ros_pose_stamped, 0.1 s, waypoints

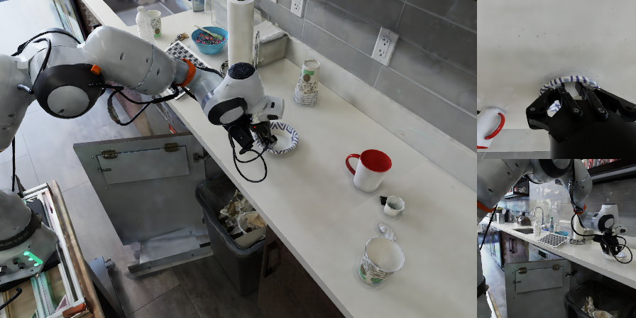R 768 -90 23, 32 -1 -95, 1 100 0, 35. Camera 249 -712 832, 37 56 -74, 84 -54 1
pose: {position: {x: 0.7675, y: -0.0898, z: 0.0232}, orientation: {x: 0.003, y: 0.987, z: -0.002, w: 0.160}}
gripper: {position: 0.0346}

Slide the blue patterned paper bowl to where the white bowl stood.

pose: {position: {x: 0.6925, y: -0.0857, z: 0.0276}, orientation: {x: 0.001, y: 0.989, z: -0.001, w: 0.147}}
gripper: {position: 0.0349}
